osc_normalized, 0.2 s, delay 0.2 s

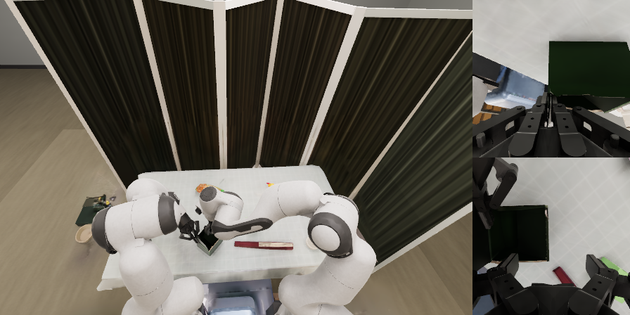R 360 115 160, 8 -6 -99, 80 -60 10, 85. L 307 218 95, -50 -60 -62, 79 -61 -5, 4. Camera -107 33 1150, 70 0 -72, 2 -100 3

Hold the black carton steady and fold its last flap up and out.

[-0.055, 0.047, -0.170, -0.003, 0.005, 0.004, -1.00, 0.000, 0.000, 0.000, 0.000, 0.000, 0.000, 0.99]
